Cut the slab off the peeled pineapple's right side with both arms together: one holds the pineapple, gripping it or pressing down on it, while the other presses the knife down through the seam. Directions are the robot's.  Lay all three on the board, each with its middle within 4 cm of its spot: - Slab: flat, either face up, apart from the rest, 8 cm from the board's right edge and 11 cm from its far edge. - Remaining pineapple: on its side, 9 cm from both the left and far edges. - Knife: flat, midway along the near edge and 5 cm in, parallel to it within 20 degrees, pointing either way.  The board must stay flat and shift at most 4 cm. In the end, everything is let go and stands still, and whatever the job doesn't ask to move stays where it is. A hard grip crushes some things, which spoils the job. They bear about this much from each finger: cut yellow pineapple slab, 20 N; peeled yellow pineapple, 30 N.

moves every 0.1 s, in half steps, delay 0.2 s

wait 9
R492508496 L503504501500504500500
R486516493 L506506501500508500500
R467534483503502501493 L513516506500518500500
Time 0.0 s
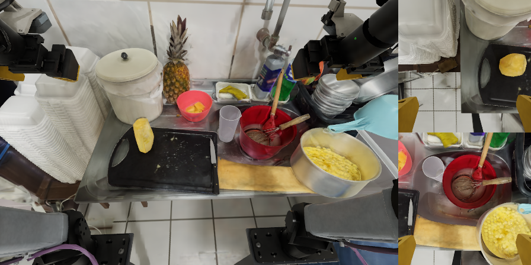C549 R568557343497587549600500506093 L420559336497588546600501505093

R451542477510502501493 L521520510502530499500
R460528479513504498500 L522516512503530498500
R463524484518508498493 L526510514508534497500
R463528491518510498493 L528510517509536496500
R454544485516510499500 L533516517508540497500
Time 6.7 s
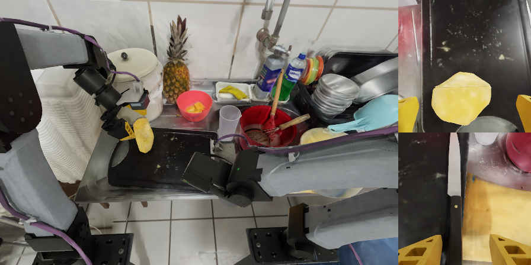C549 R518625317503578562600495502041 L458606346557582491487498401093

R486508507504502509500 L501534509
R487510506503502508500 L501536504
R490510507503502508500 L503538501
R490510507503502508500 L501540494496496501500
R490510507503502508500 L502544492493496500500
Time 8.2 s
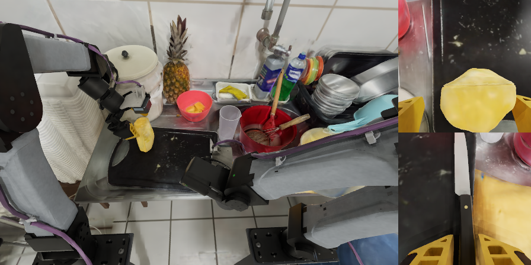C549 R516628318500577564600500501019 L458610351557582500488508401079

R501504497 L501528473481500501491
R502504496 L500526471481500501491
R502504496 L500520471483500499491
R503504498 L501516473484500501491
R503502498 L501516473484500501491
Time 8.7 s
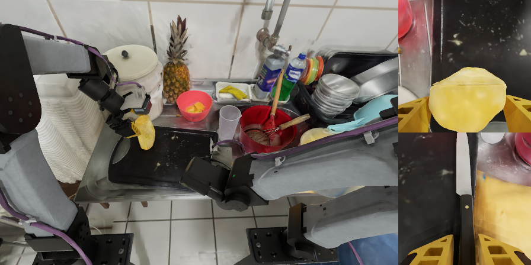C549 R516628318499577564600501501019 L458611351557582501489509401063

R503502498 L500514474484500501491
R502502496 L500510471484500501493
R502502496 L498510472484500501495
R502502496 L500510474484500501495
R503502498498500497495 L500510474484500501505
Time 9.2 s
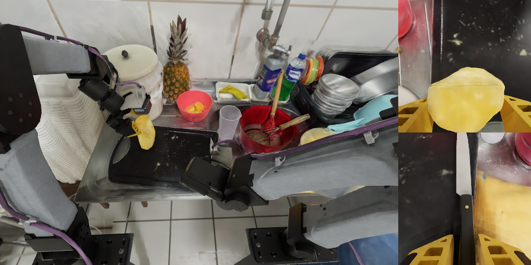C549 R516628318499577564600501501019 L458611351557582501489509401059

R502502499499500498495 L500510474486500500500
L500510474486500500500
L500510474486500500500
R503502498 L500510474484500501500
R503502498499500498493 L500508474486500500500
R503502498499500498493 L500508474486500500500
R504502499499500498494 L500508474486500500500
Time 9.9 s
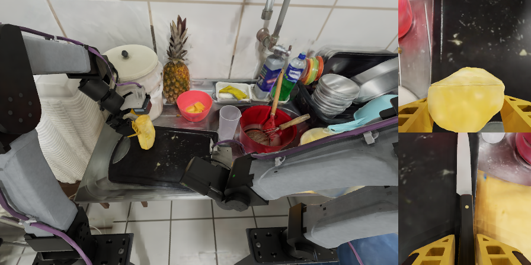C549 R515628318499577564600501501016 L458611351557582501489509401059

R504502499 L500510474486500500500
L500508474486500500500
R503502498499498498485 L500510474486500500500
L500508474486500500500
L500508474486500500500
L500510474486500500500
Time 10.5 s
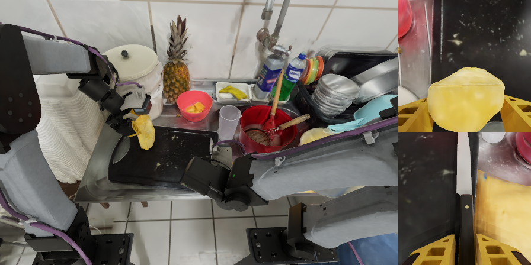C549 R515628318499577564600501501016 L458611351557582501489509401059

L500508474486500500500
L500508474486500500500
L500508474486500500500
L500510474486500500500
L500508474486500500500
L500508474486500500500
L500510474486500500500
L500510474486500500500
L500508474486500500500
L500508474486500500500
L500508474486500500500
L500508474486500500500
L500510474486500500500
L500510474486500500500
R502486499 L500504474486500500500
R502472499 L500500474486500500500
R503442498501496494490 L500488474486500500500
R500414500503496493490 L500476474486500500500
R488414508506496498490 L500474474486500500500
R479416516513490494490 L500466474486500500500
R483428514517482486490 L499458477488500501500
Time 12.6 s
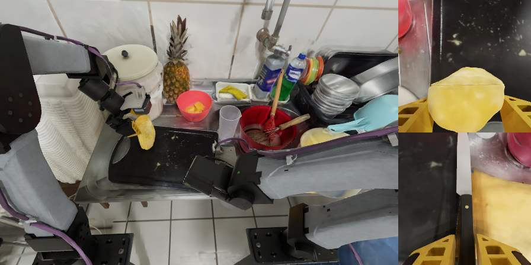C549 R519624315503580560600494503016 L458610351557582500489507401058

R484432513521476477490 L504460478491496501500
R482428517526472473490 L511464476493490500500
R481424522531470470490 L522472471494480499500
R483424525532470469490 L533472463497472499500
R483424525534468468490 L544470468503460501500
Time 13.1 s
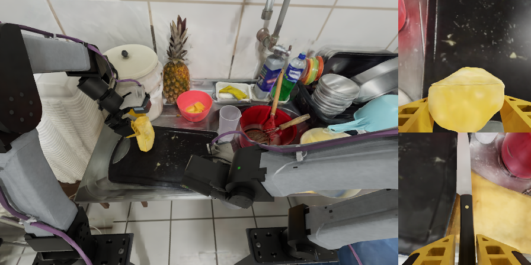C549 R521620313509579561595475518016 L458610347557582496494499400058

R483426525533468466490 L537464490518452512500
R481424525533468466490 L532462512529444519500
R478422524533468466490 L528462532534438523500
R477420523533468466490 L528462539536434522500
R477420523533468463490 L533464536532432519500
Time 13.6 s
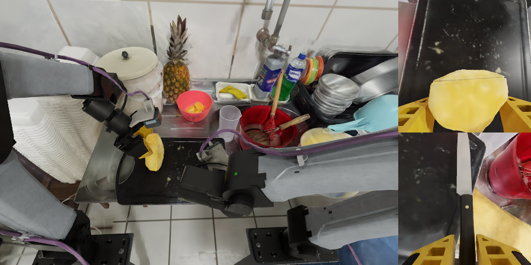C549 R523615312514572568580451535016 L470611330562578498516484403058

R476418521533466463490 L539466527530430513500
R476418521533466463490 L541468518525428509500
R473416520534466465490 L542466508521428506500
R472416519534466465490 L542462498516428499500
R469414518534466465490 L536460493511434495500
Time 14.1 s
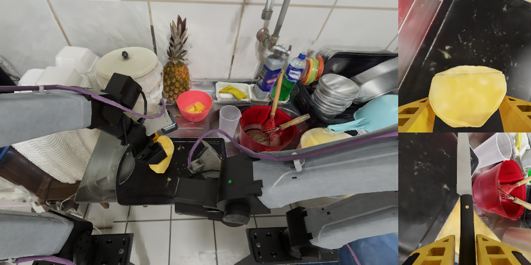C549 R524609312517563576554429546016 L478611329548584526549499413058

R468414517534466465490 L532458486509440489500
R467412515534466465490 L524458489506452487500
R464412512533464463490 L519456490506464484500
R463412510533464463490 L514460493505476482500
R461410509534464465490 L513462494505486482500
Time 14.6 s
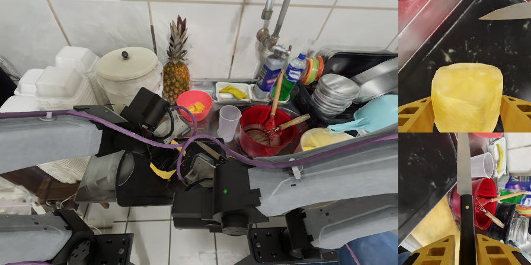C549 R523603312516552584522415548016 L483613327533585541572505431058

R456412505536466464490 L513470494505494482500
R451412502536464464490 L514476493503498483500
R447420497533468471490 L513478491504500485500
R449426495530474480490 L514476488504502485500
R449434495527480490490 L511476488503502486500
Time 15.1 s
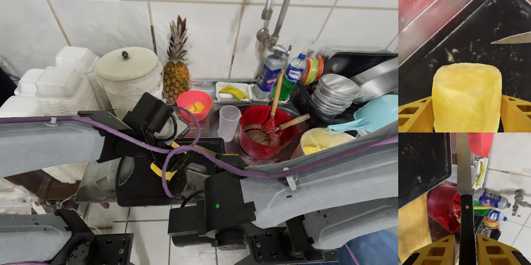C549 R520596311511540591487410541016 L483614328533583545577504436058

R453440498524484496490 L511474488502504489500
R456446498521486506490 L511470488502504489500
R455450497519488511490 L513464494505504489500
R453454495519490514490 L514452503509502489500
R453456495517490515490 L512452504509502489500
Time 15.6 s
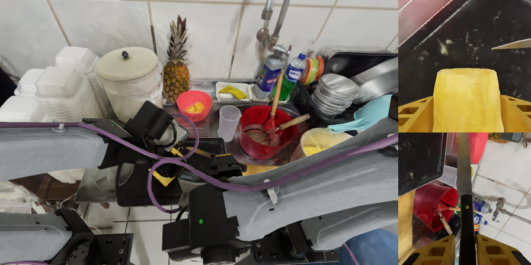C549 R517593309510534593473410536016 L483619325533585541577502436058

R456458495515492516490 L513450506511502488500
R457458497515492519490 L513450506511502488500
R458458499515492519490 L513448506511502488500
R464460500514492517490 L514446507511502488500
R465460502514492517490 L514446507511502488500
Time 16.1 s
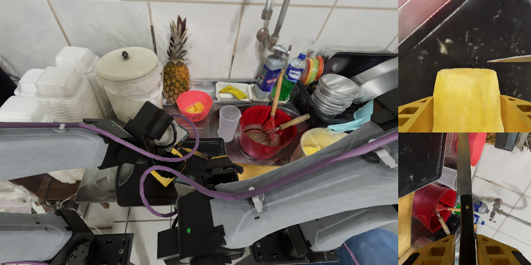C549 R514593308510533594472410534016 L483619325533585541577502436058

R465460502514492517490 L513448506511502488500
R465460502514490517490 L513450506511502488500
R469464501513492516490 L513450506511502488500
R479474502511494509490 L513448506511502488500
R488482503508496504490 L514446507511502488500
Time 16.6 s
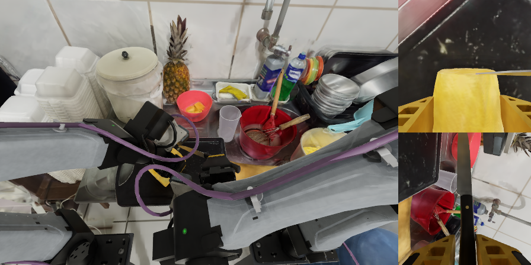C549 R512590308507531595477408531016 L483619325533585541577502436058

R494492502 L514446507511502488500
R497496502 L513448506511502488500
R497496502 L513450506511502488500
R497496502 L513448506511502488500
R497496502 L514446507511502488500
R497496502 L514446507511502488500
R497496502 L513448506511502488500
R497496502 L513450506511502488500
R496496501 L513450506511502488500
R497498499 L513448506511502488500
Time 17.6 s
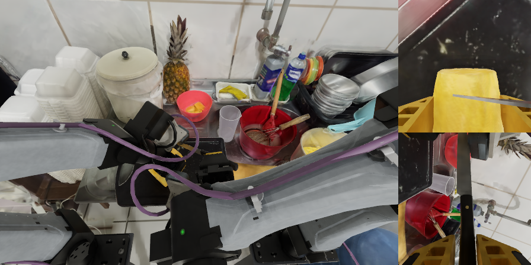C549 R511588308505529596477407529016 L483619325533585541577502436058

R498498501 L514446507511502488500
L514446507511502488500
L513448506511502488500
L513450506511502488500
L513448506511502488500
L514446507511502488500
R500500500500500500490 L500500500500500500500
L500500500
L502494503
L499488498
L498486497
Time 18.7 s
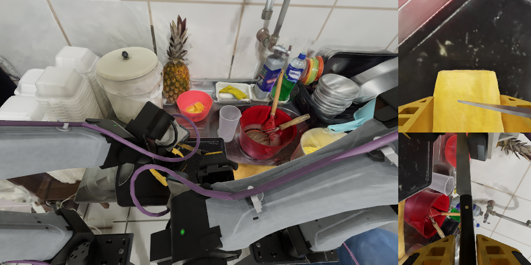C549 R511588308505528596476407529016 L483620326533585542577501436058

L498484497
L498484497
R500504500 L498484497
R500506500 L498484497
R501514502 L498484497
R502522503 L498484497
R512524518499510503490 L498484497
R523526531499520503490 L498484497
R544524548498532501490 L498486497
R560520558494540499490 L497486495
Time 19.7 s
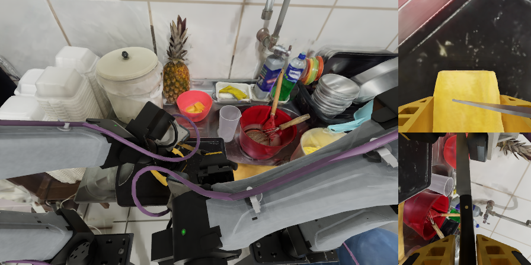C549 R511589310507527596478406528016 L483620326533585542577501437058

R556520545493534497490 L497486495
R564524539488536496490 L497490495
R572530536485540496490 L497494495
R566532528483538497490 L497494495
R565532519481534496490 L497498495
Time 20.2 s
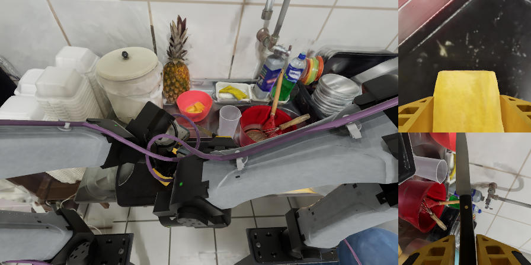C549 R519588321526522594486404526016 L483620326533585542577501437058

R559534513481532496490 L497502495
R549534506481526496490 L495504496
R543534500481522496490 L492502498
R528534491479514497490 L487502502
R523534487478512496490 L483502507
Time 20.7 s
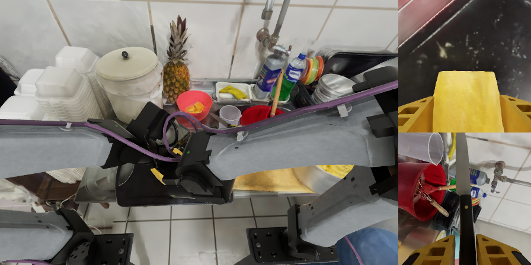C549 R527588327540521589491404527016 L484620327533584542577501437058

R523534487478512496490 L479502512
R523534487478510496490 L473500518
R523534487478510496490 L468500521
R523534487478510496490 L463498524502500506500
R522534486479510497490 L458498530504498509500
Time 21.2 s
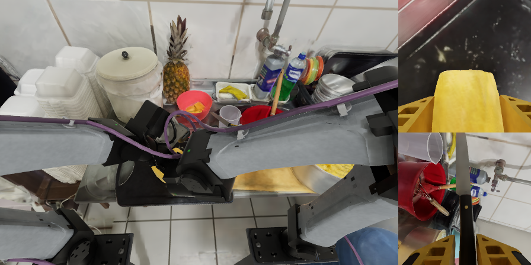C549 R527588327540521589491404527016 L484620328538584539576496435058

R519532485480510499490 L452498536506498513500
R516526487484508501490 L447498543509496518500
R512520489487508502490 L444498549512494521500
R507514493491506501490 L443498548514492524500
R504506495494504502490 L441498551518490527500
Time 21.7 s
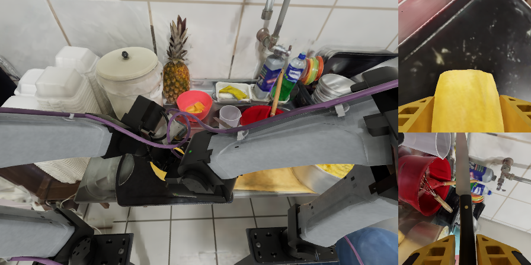C549 R529591326543526586490406534016 L484620329545583533573487432058

L437496556522488529500
L437496556522488529500
L435496558523488531500
R498496501 L433496559524486532500
R498496501 L433490559525486534500
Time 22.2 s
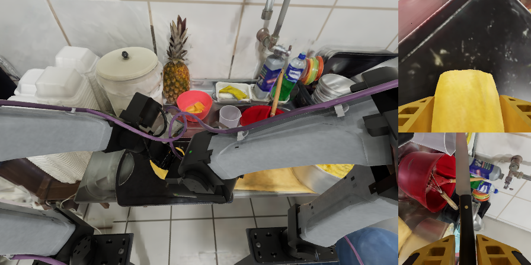C549 R530592325545529585491407537016 L484620329549583529570482431058

R498496501 L435484558528484534500
R498496501 L435480558528484534500
R498496501 L434476556528484534500
R498496501 L434478556528484534500
R498496501 L434478556529484533500
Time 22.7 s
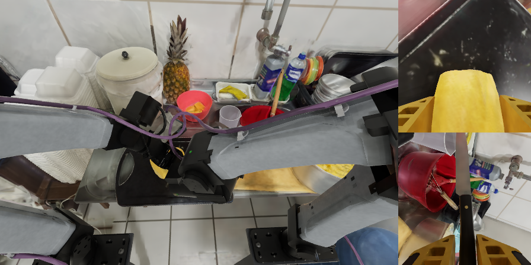C549 R530592325545529585491407537016 L484621329549583527570481431058

R498496501 L434478556529482533500
R498496501 L434478556529482533500
R498496501 L434478556529482533500
R498496501 L432476557529482533500
L434478556529482533500
L434478556529482533500
L432478557529482533500
L434478556529482533500
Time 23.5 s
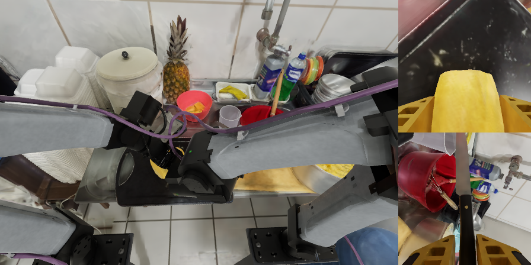C549 R530592325545529585491407537016 L484621329549583527570481431058

L434478556529482533500
L434478556529482533500
L432478557529482533500
R500500500 L500500500500500500500
hold
L497498502
L492496506
L492494506503498505500
L490492507503498505500
L490490507503498505500
L490488507503498505500
L490486507503498505500
L490484507503498505500
L489482505503498505500
L487480506503498505500
L487490506503498505500
L488490503506496506500
L488490503508496509500
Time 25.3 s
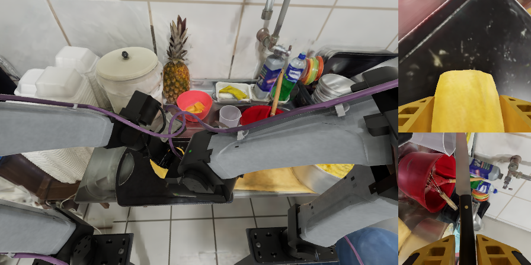C549 R530592325544529585491407536016 L484621330550583526569480431058

L486488497513492516500
L486486493518490519500
L485482488522488526500
L480480484524484529500
L477480484520482527500
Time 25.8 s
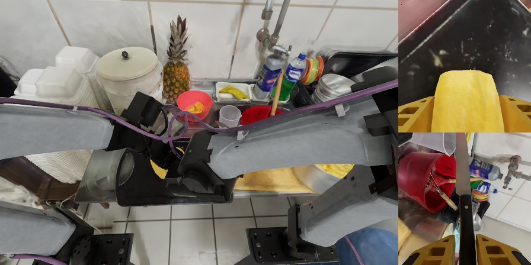C549 R530592325544529585491407536016 L485621329545583531571487431058

L475480483517482522500
L474482486508484516508
L472482487505486511500
L473478489501490509514
L473472489500490507509
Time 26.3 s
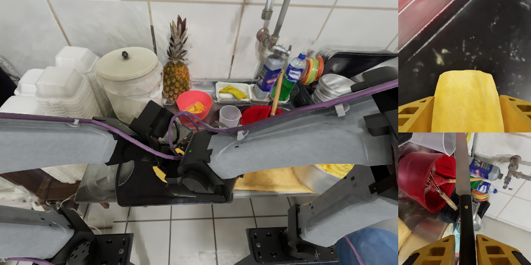C549 R530592325544529585491407536016 L485621328535584541575502434058

L477458491501492504514
L499412524518494495508
L518384546529496486510
L500500500500500500505
L500500500500500500500
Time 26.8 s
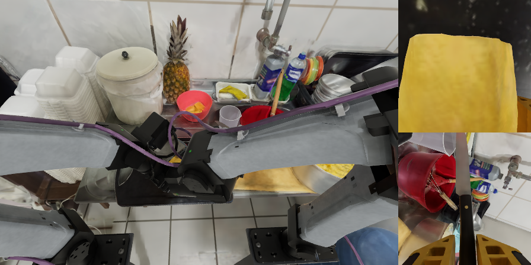C549 R530592325544529585491407536016 L479629318524593528575500434079

L506496508
L508490512507498496500
L508488512507498496500
L508486512507498496500
L508484512507498496500
L508482512507498496500
L508480512507498496500
L508478512507498496500
L507476510507498496500
L505474511507498496500
L505472511507498496500
L505470511507498496500
L505464511507498496500
L505458511507498496500
L505450511507498496500
L504446509507498496500
L503448508507498496500
L505448511507498493500
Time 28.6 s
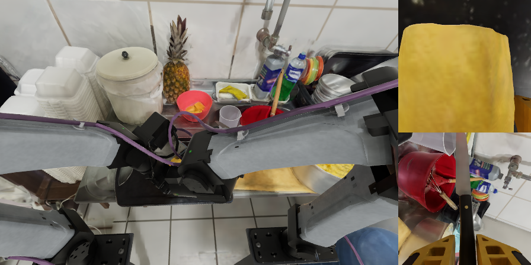C549 R530592325545529585491407536016 L478629317522594525575500434081

L509450513509498492500
L510450515511498491500
L511450517511498491500
L511450517511498491500
L511452517511498491500
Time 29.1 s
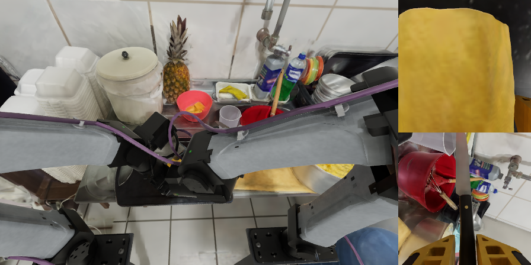C549 R530592325545529585491407536016 L477629316520595523575500434081

L511450517512498489500
L511450517512498489500
L511450517511498491500
L511452517511498491500
L511452517511498491500
L511450517512498489500
L500500500500500500500
hold
L503492505
L503488505
L503486505
L503486505
L502484503
L503482505
L502480503
L502478503
L502476503
L503474505
L503484505
R508498504500504500490 L503484505
R516496509500508500490 L503484505
R539488520500520500490 L503484505
R557480527500530500490 L503484505
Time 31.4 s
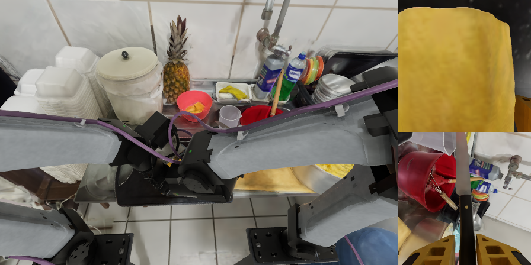C549 R531592326545529584492407536016 L477629316520595522575500434081

R545480521500524500490 L503484505
R543474517500522500490 L503484505
R536472515501520504490 L503484505
R538470518502522506490 L503484505
R534470516502520506490 L503484505
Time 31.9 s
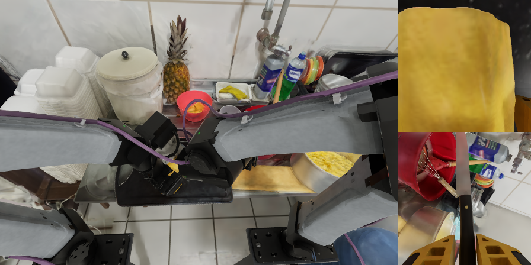C549 R541591330560528575495408539016 L477629316520595522575500434081

R524470511503514505490 L503484505
R519472507503512505490 L503484505
R516472506503510505490 L503484505
R517472508504510507490 L503484505
R517474508504510507490 L503484505
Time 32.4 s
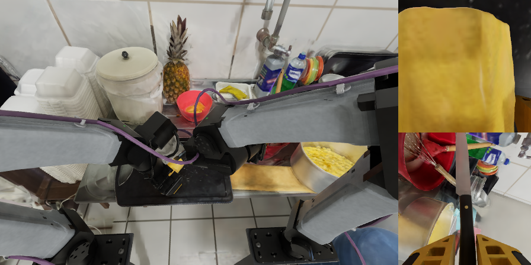C549 R547590331567528568499408539016 L477629316520595522575500434081

R516474506504510507490 L503484505
R512474507504508507490 L503484505
R506474506504506507490 L503484505
R505476504504504507490 L503484505
R502476503504502507490 L503484505
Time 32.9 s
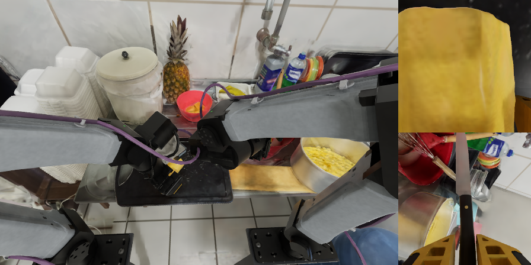C549 R550589332571528565501408539016 L477629316520595522575500434081

R502478503504502507490 L503484505
R501478504504502507490 L503484505
R501480504504502507490 L503484505
R499480503504502507490 L503484505
R499482503 L503484505
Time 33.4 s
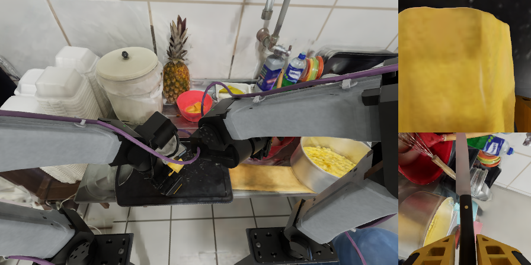C549 R550588332571528564502408539016 L477629316520595522575500434081

R500488500 L503484505
R500496500 L503484505
L503484505
L503484505
L503484505
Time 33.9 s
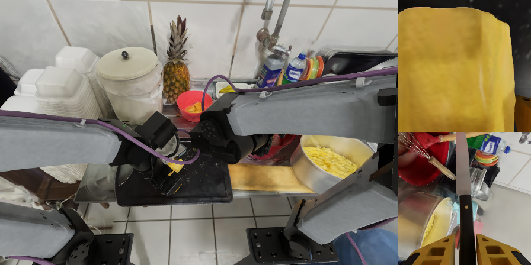C549 R550586333571529564504407537016 L477629316520595522575500434081

L503484505
L503484505
L521446524517500486512
L537410545529500476512
L551368567542498465507
L545380564538498467500
L562340586551496457500
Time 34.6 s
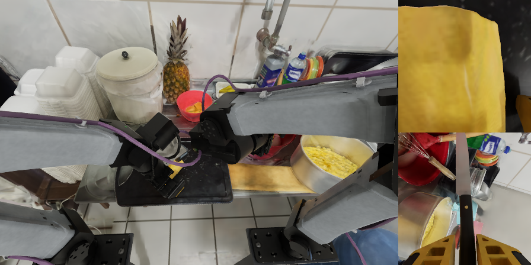C549 R550586333571529564504407537016 L478629315520596521574500432092

L570340595554496455500
L572340598556496454500
L578340607559496451500
L580340610562496449500
L582340613564496448500
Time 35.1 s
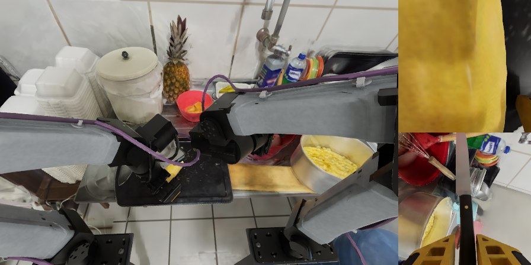C549 R550586333571529564504407537016 L475629311516597516574499432092

L585340614564496448500
L583346611562496449500
L574362600556498454500
L560386583547498462500
L544374581543498467500
